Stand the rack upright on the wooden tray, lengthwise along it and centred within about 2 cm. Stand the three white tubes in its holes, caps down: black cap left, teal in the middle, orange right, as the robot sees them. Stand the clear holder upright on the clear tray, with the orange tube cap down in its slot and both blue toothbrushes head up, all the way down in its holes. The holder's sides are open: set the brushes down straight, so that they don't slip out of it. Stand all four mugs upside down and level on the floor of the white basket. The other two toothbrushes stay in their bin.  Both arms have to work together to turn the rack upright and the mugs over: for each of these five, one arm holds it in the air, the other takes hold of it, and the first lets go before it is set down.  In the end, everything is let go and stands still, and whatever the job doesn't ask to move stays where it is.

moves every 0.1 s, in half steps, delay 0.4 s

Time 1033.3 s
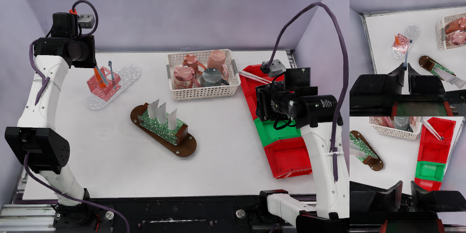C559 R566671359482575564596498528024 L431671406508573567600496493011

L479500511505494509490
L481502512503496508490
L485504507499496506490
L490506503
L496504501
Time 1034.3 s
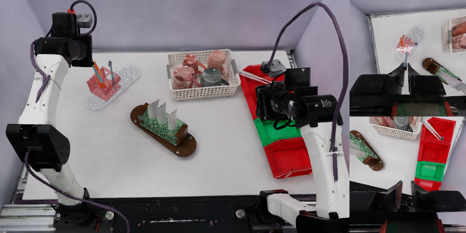C559 R566671359482575564596498528024 L427673409502573568600500497011

L502498496
L502502493
L501502494
L501502494
hold
hold
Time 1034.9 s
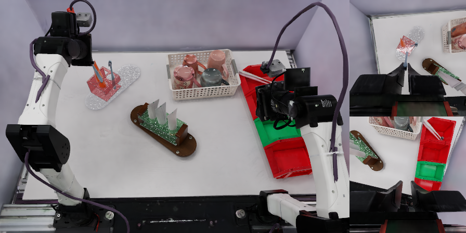C559 R566671359482575564596498528024 L427672409502573569600500497011

hold
L502502499503500500490
L502504499
L501512502504502502490
L502510506510502503490
L503514513511504501490
L503516518512504503490
L505520526510504503490
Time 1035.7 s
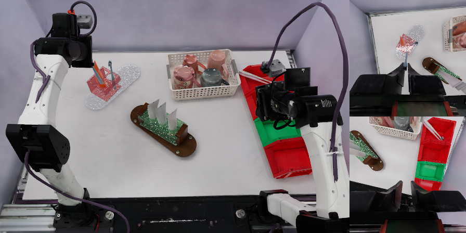C559 R566671359482575564596498528024 L427674407502575567600500497011

L503532530504502502490
L504536535498502501490
L506548541491502502490
L509564538487502503490
L512562536486502505490
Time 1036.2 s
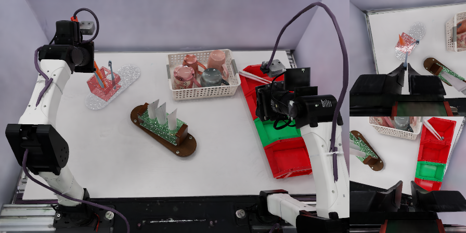C559 R566671359482575564596498528024 L427680408502574568600501496011

L511540521491502505490
L509528515496502505490
L514522512496502505490
L519526511496502505490
L519528511496502505490
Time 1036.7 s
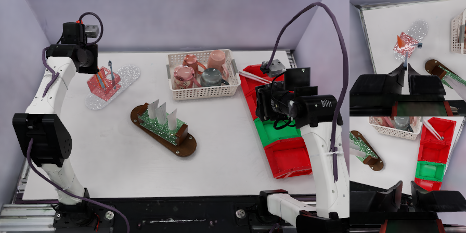C559 R566671359482575564596498528024 L427689412501578562600502496011

L517532509496502505490
L515536509496502505490
L513540507496502505490
L513538507496502505490
L515532509
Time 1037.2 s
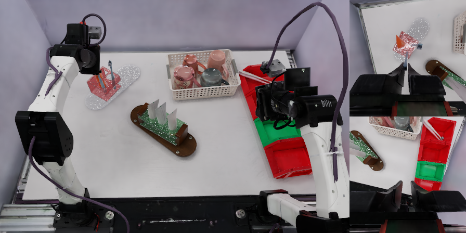C559 R566671359482575564596498528024 L428690412500579562600503496011

L515528509
L515526509
L512524509
L512520509
L512518509
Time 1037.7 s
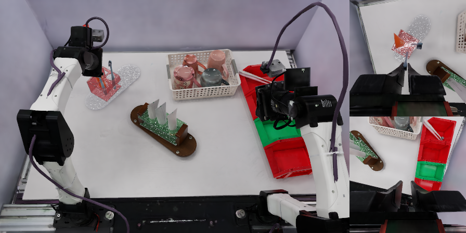C559 R566671359482575564596498528024 L428693412498579561600505496011

L512518509
L510518507
L510518507
L506518505
L501512504
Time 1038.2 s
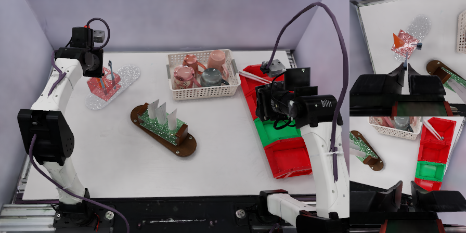C559 R566671359482575564596498528024 L429693412498579561600506496011

L498504501
hold
hold
hold
hold
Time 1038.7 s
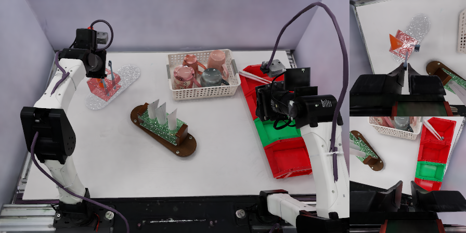C559 R566671359482575564596498528024 L430696413498580560600506495011

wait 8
L502498499498500501532
L502498499498500501532
L499498498498500501529
hold
hold
hold
hold
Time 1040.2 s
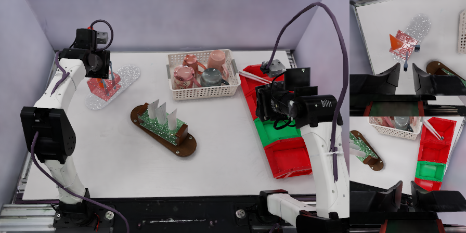C559 R566671359482575564596498528024 L430696413498580560600506495041

L500496503
L501496504
L501496504
L501498502
L502490499503500500500
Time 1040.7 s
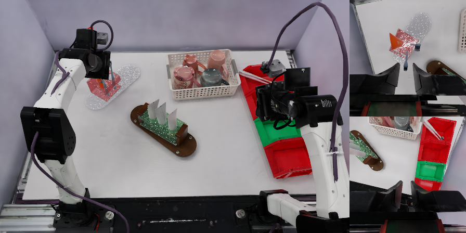C559 R566671359482575564596498528024 L430696413497580560600507495042

L500482497504500499500
L501462492510500500500
L501440489516500498500
L508418471520502497500
L514398456522504496500
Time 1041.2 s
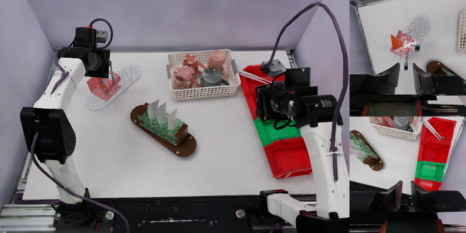C559 R566671359482575564596498528024 L430695413497580560600507495042

L523404435519506495500
L531424418514508495500
L531454418506508495500
L533474414501508494500
L531482413498510494500
L532486404498510494500
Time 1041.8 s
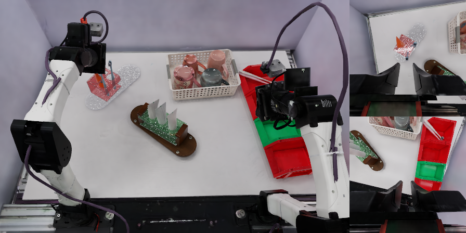C559 R566671359482575564596498528024 L431679407499571570600507495042

L526488422498508494500
L525490420500508493500
L525494418498508491500
L528504402495510491500
L526502419495508491500
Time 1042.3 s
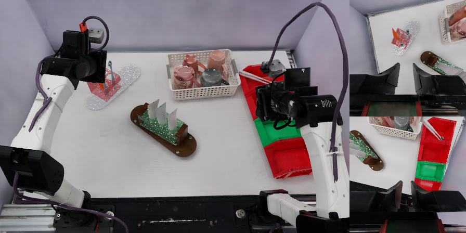C559 R566671359482575564596498528024 L435673394503570571599507490042

L525502418498508491500
L522510417497508490500
L521522413494510489500
L519516423495508491500
L517514437497508490500
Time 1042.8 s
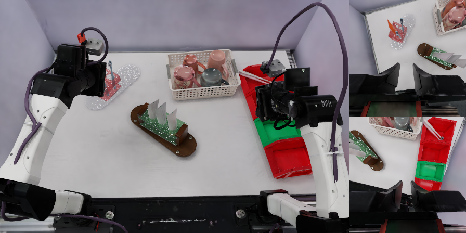C559 R566671359482575564596498528024 L438668379508568573599505485042

L517520447495506491500
L515526453494506492500
L515524458492506493500
L514520466494506492500
L512520470494504492500
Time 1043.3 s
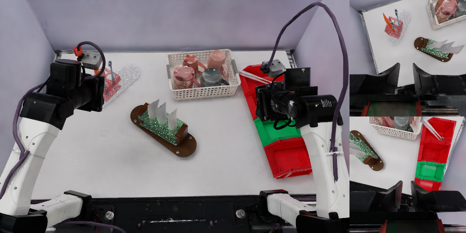C559 R566671359482575564596498528024 L440669366512567573598504480042

L514522472495504494500
L514522472495504494500
L514522472495504494500
L510520477495502494500
L508520484494502495500
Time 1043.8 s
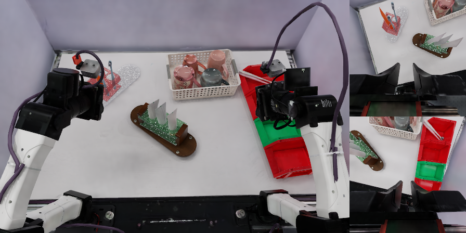C559 R566671359482575564596498528024 L440669360514568572598503478042

L510520490494502495500
L510520493494502495500
L511518494495502494500
L511518494495502494500
L509514495496502495500
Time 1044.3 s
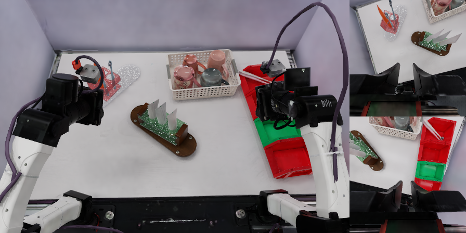C559 R566671359482575564596498528024 L441670357516568572597502477042

L506506498
L504500499
L503498500
L502496503
L501496504
